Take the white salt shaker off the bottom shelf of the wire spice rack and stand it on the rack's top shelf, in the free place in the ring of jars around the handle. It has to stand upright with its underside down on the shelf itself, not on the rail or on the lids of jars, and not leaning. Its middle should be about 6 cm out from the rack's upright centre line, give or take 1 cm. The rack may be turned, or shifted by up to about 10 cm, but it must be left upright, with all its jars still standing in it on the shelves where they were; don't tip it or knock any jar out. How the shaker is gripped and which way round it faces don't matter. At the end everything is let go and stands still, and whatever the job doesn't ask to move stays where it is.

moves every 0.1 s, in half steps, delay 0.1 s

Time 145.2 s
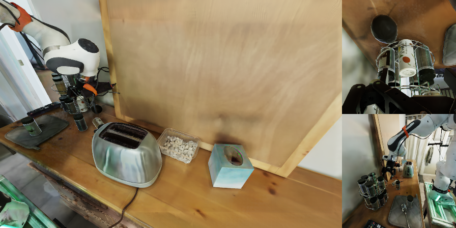C535 R384597424454583532441499419087e367490306

R503506508504494499500
R503502508504494499500
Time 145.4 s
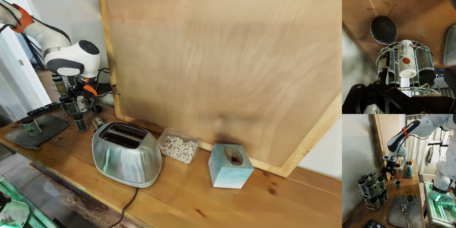C535 R384598424453582532441498419087e367490306

R503502508504494499500
R503502508504494499500
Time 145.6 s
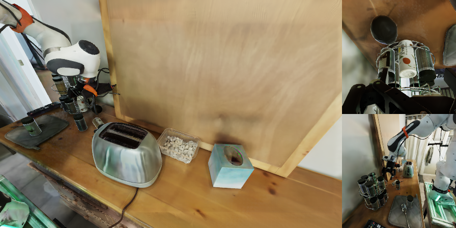C535 R384598424453582533441499419087e367490306

R503502508
R503502508
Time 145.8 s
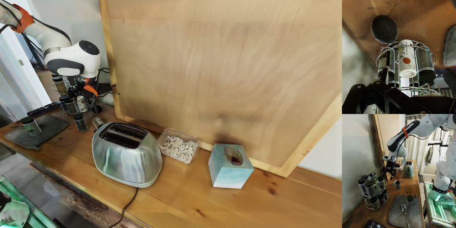C535 R384598424453582533442500418087e367490306

R501502506
R499498508
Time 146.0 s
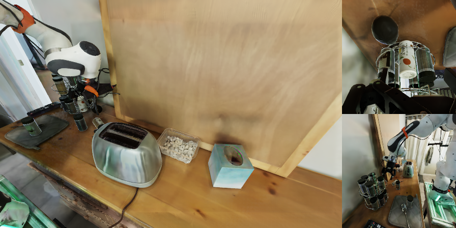C535 R384599424453582533443500418087e367490307

R499498506
R499496504
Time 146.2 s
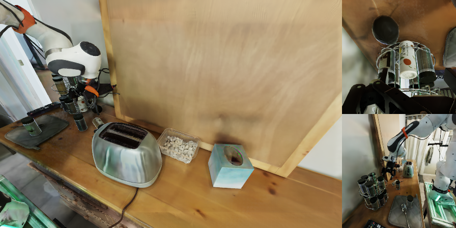C535 R384599424453582533443500418087e367490307

hold
hold
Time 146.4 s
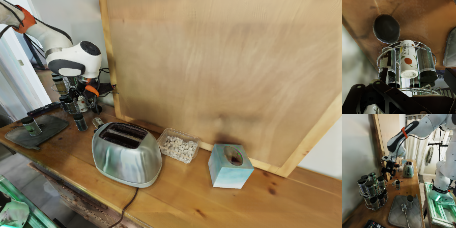C535 R384598425453582533443501418087e368490307

hold
hold
R482516513501500504467
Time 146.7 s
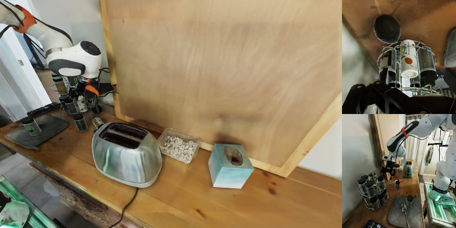C535 R384598425453582533443501418087e368490307

R466532526503500508467
R455550536506498509470
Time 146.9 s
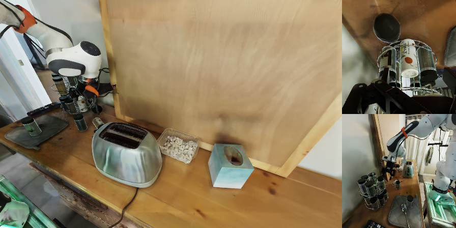C535 R382599426451581534443500418075e368491309

R454562540508498509479
R460566539505498505488
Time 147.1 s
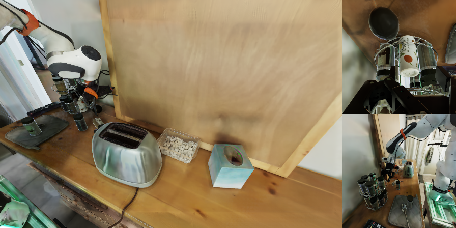C535 R379602427449579534443499418061e368491311

R465562534
R476546526
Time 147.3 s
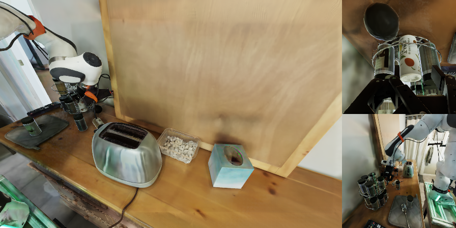C535 R375608430447577535444498418054e369492315

R480536524
R483530523
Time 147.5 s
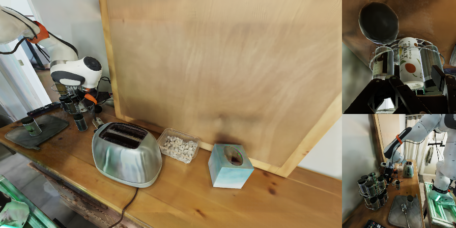C535 R374610431446577535444498417054e370493318

R485524521
R486524516
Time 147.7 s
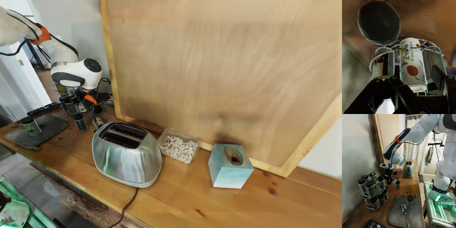C535 R372612433446577535444498417054e370494320

R488522514
R490522512
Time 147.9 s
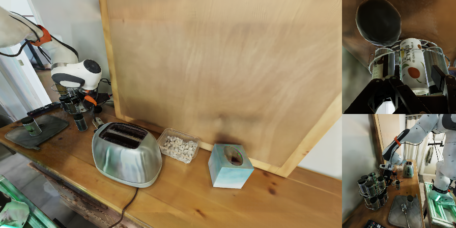C535 R371613433446577535444498417054e370494321

R492518511
R492518511
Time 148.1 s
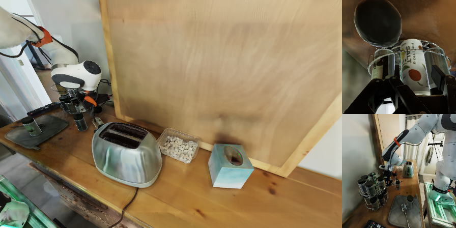C535 R371615434446577535444498417054e370495322

R490518512
R491516509
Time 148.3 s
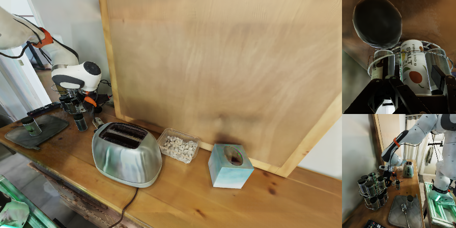C535 R370616434446577535444498417054e371495323

R495512507
R497508505
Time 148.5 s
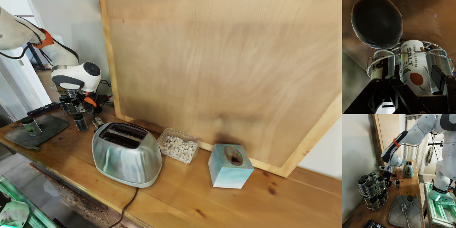C535 R369617435446577535444498417054e371495324

R499504504
R499504504
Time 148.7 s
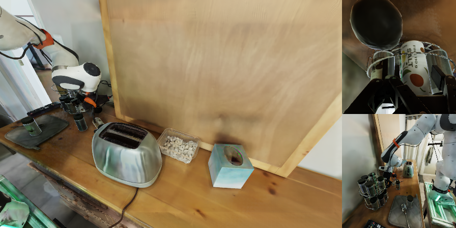C535 R369617435446577535444498417054e371495324

R498504502
hold
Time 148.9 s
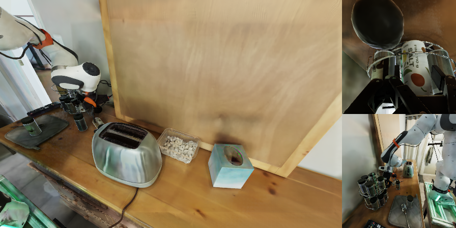C535 R369617436447577535444499417054e370495324

R502502498
R504502497
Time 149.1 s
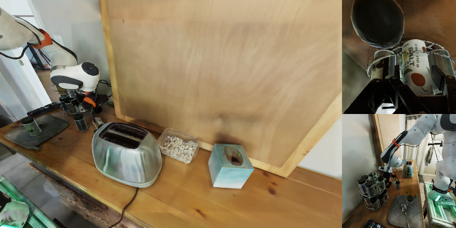C535 R369617436448578535444500417054e370495324

R504500497
hold
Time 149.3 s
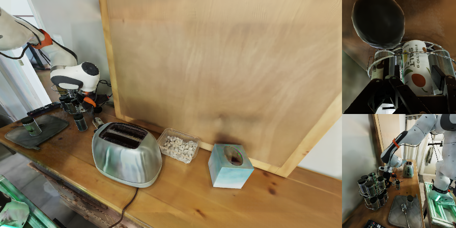C535 R369617436448578535444500417054e370495324

hold
hold
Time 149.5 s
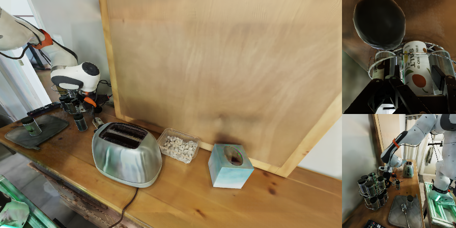C535 R369617436448578535444500417054e370495324

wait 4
R500500498500500500460
R500500498500500500460
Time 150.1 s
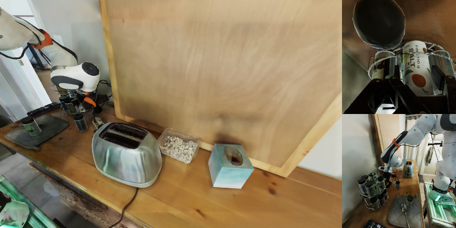C535 R369617436448578535444500417051e370495324

R500500498500500500460
R500500498500500500460
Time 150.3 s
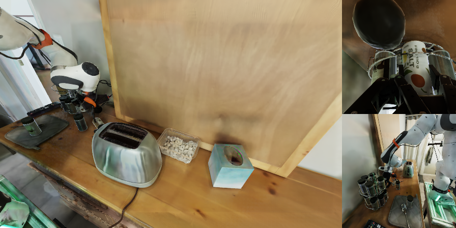C535 R369617436448578535444500417042e370495324

R500500498500500500460
R500500498500500500460
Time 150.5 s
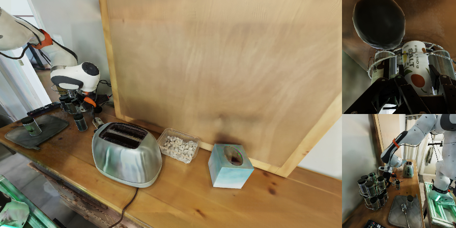C535 R369617436448578535444500417042e370495324

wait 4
R501494496
R503488495503500504490
R503486495
R505480493506498509490
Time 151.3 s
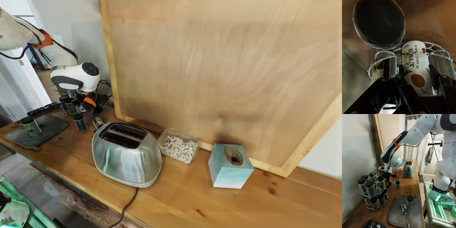C535 R369617436448577536443500417042e370495324

R505474491508498515490
R505472491509498517490
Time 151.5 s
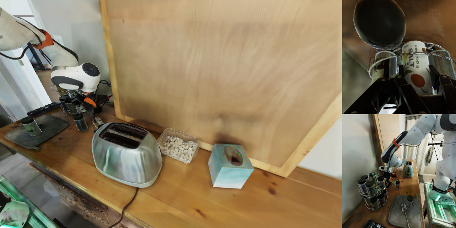C535 R369617436447576537444500417042e370495324

R509468492513498520490
R509466492516498522490
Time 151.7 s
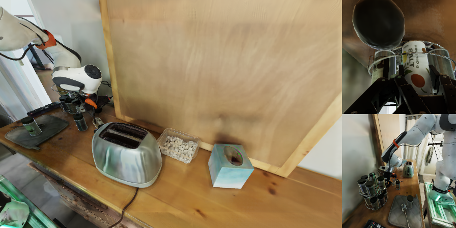C535 R370616435443573539444500417042e371495324

R509468492518498525490
R509472491518498525490
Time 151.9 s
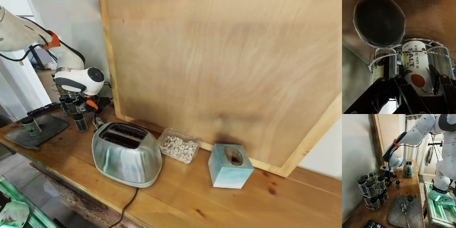C535 R371615435439568541444500417042e372495324

R507476493519498527490
R507480495517498528490
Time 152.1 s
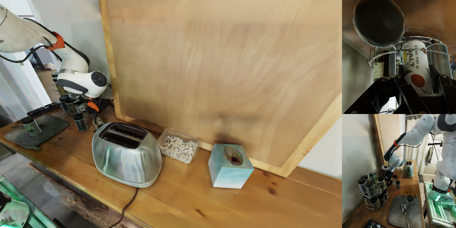C535 R371613434435562544444501417042e373495323

R508484497517498528490
R512488498517500528490
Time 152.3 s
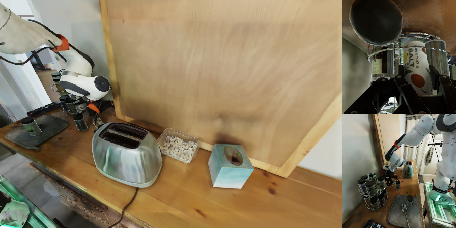C535 R371612434432557546444500417042e374496324

R518490499519500527490
R522492498519500527490
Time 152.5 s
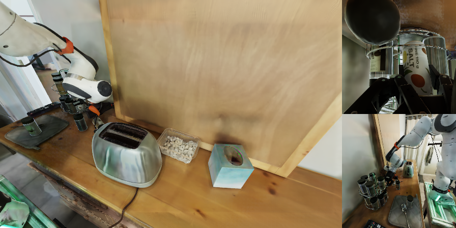C535 R370612433428550549444500417042e376497325

R522488498516500524490
R523484502513500518490
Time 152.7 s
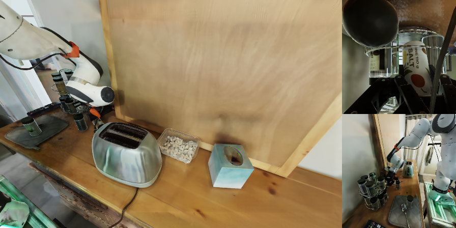C535 R371611432425543550444500417042e378497326

R523480504508500511490
R523474506505500507490
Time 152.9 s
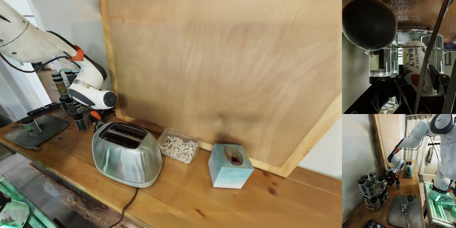C535 R371611431424540551444499417042e379498326

R521474507505500503490
R523472506
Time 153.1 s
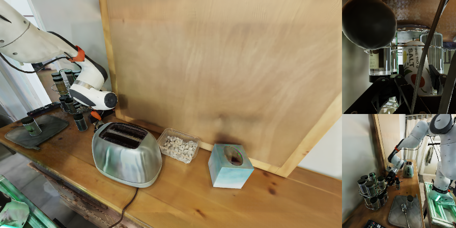C535 R371611431424539551444499417042e379498326

R527468504
R527466504
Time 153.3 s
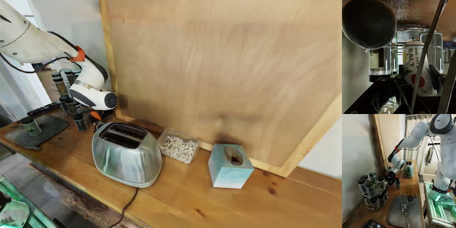C535 R372611431423539551444499417042e380498326

R531462501
R534460499
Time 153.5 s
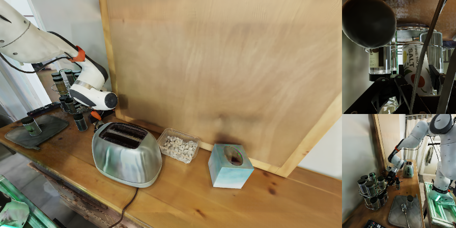C535 R372610431423539551444499417042e380498326

R536462498
R500500500500500500490
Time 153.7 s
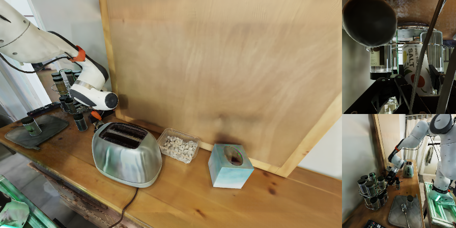C535 R373609431424538552443499418042e380498326

R500500500500500500490
hold
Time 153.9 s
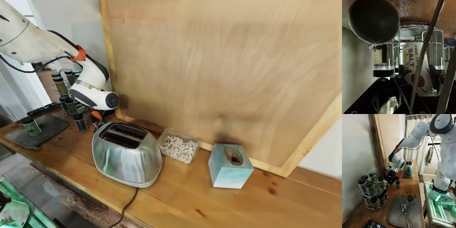C535 R374609431424538553443499418042e380497325

hold
hold
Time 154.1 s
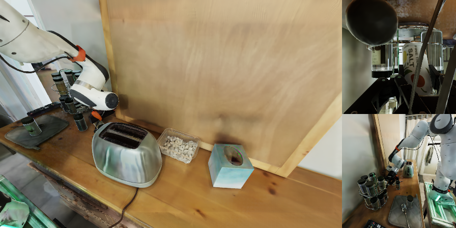C535 R373609431424538552443499418042e380497325

hold
R500494502500504500490
R500488502502506498490
R500482500502506500490
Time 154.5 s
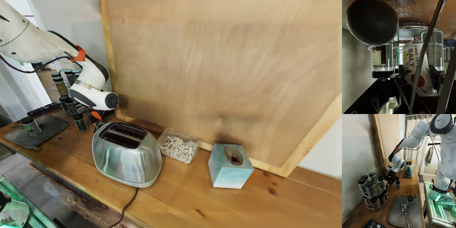C535 R373609431424538553443499418042e380497325

R501476494500506500490
R503474491
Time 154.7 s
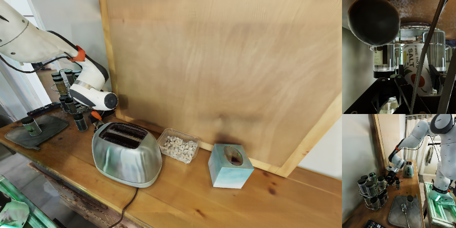C535 R374609431425538554441500419042e379497325

R504472489
R508470487500506500490
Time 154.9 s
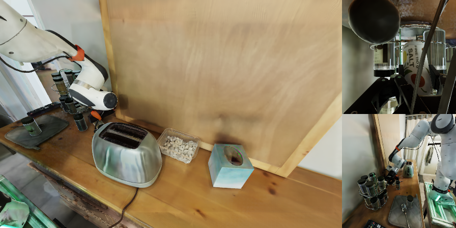C535 R374608431425538555441500419042e379497324

R508472485500506500490
R509472482498506500490
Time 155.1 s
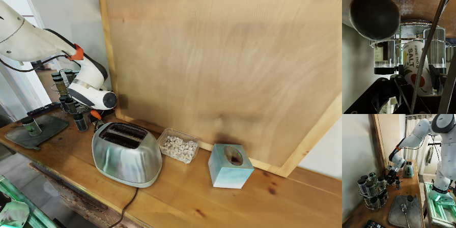C535 R374607431426538555440501420042e378496323

R511474480496506499490
R513474480496508499490
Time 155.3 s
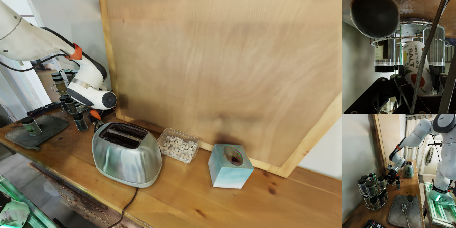C535 R375607430427539556440501420042e378496322

R509476482496506499490
R506478485496504501490
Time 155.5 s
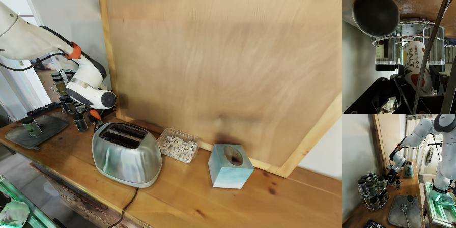C535 R376606429428540557439502421042e377495321

R504482487
R502484489
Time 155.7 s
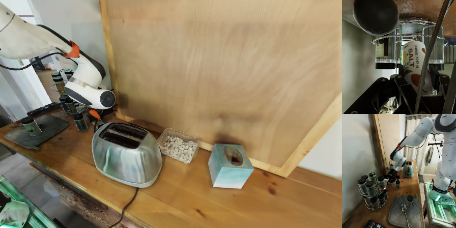C535 R376605429428540557439502421042e377495320

R503486491
R503486491
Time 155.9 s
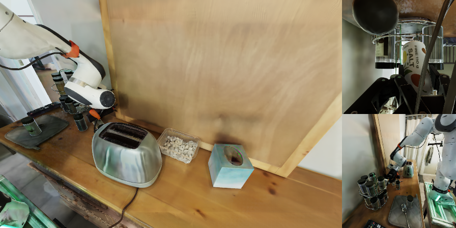C535 R376605429428540557438502421042e377495320

R503488491
R503490491
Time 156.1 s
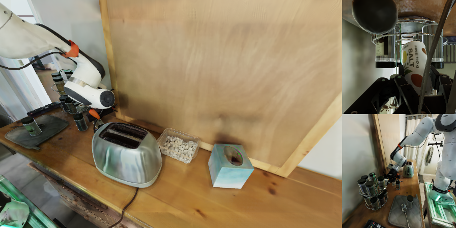C535 R376604429428540558438501422042e376494319

R501496494
R499500496
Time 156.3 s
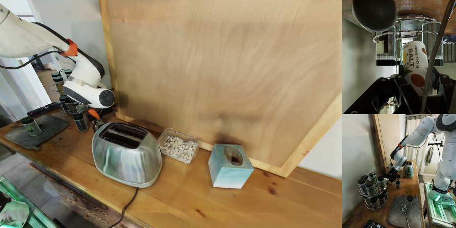C535 R376603428429540558437500422042e376494318

hold
hold
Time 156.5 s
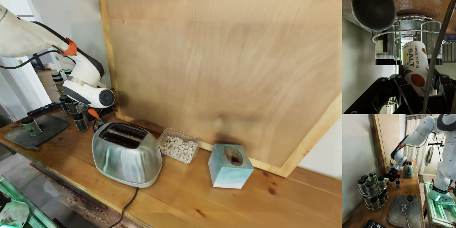C535 R376603428429540557437500422042e376494318

hold
hold
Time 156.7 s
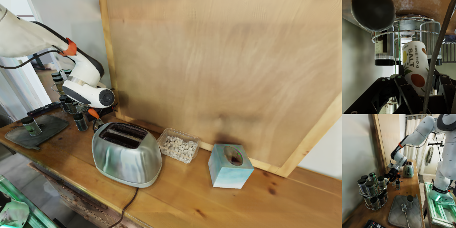C535 R376603428428540557438500422042e376494317

hold
R518496485492504491490
R534490470485508482490
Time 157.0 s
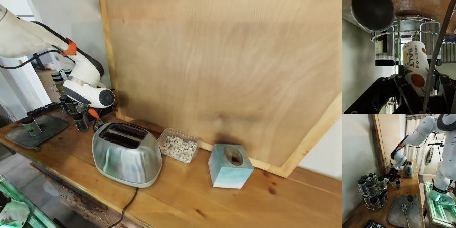C535 R376604427429541557438500422042e376494317

R537474466480508475490
R531456467479508473490
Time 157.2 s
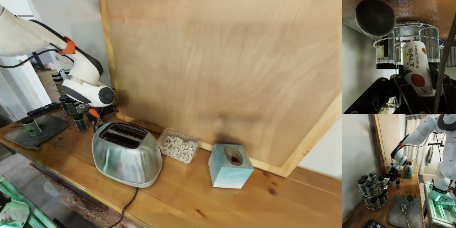C535 R380604425432548555436499423042e374493314

R522448470479506471490
R514448473477506471490
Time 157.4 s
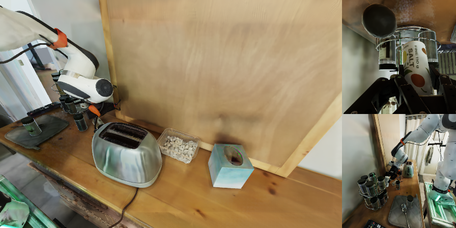C535 R382602424435554554436499424042e372492311

R504432477474506468490
R498416478470508464490
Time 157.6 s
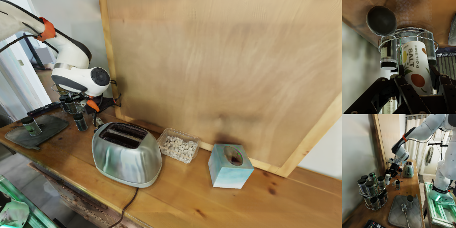C535 R385597421441564550435499424042e368490304

R490396485475508470490
R483382495482510475490
